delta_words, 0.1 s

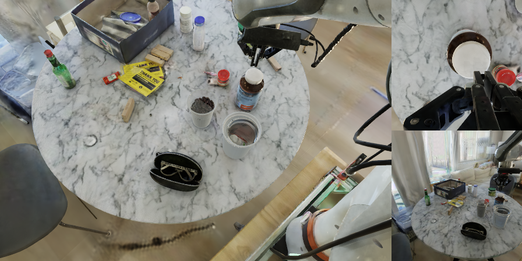R 181 642 560, -2 100 -7, -98 -1 19, 10. Camera 844, 0 89 45, 100 0 0

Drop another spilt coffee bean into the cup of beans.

R left 48 up 8 near 21 cw 4 tipleft 2 close 10
